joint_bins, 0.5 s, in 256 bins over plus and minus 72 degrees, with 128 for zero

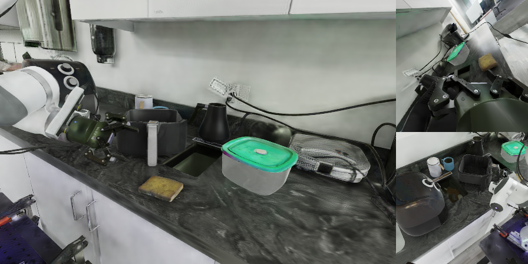R joints -6 2 21 -166 -99 105 30, 370 -144 95, 43 -87 -22, -71 -19 -68, 88. Camera 6 -535 336, 83 43 -35, 48 -87 8

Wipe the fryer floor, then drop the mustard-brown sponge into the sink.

120 128 120 132 136 140 66 255
